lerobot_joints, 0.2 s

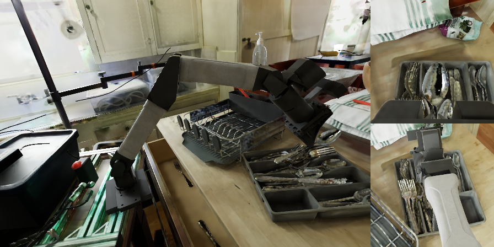R joints -25 129 117 -33 -2 -1, 527 -237 123, 65 -26 -71, -38 -93 0, 8. Camera 51 -532 444, 30 85 -43, 92 -38 -11
{"j1.pos": -24.6, "j2.pos": 129.4, "j3.pos": 116.7, "j4.pos": -33.1, "j5.pos": -1.8, "j6.pos": -1.5, "grip.pos": 11}

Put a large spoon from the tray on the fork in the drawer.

{"j1.pos": -24.7, "j2.pos": 128.1, "j3.pos": 115.1, "j4.pos": -34.3, "j5.pos": -2.9, "j6.pos": -3.2, "grip.pos": 0}
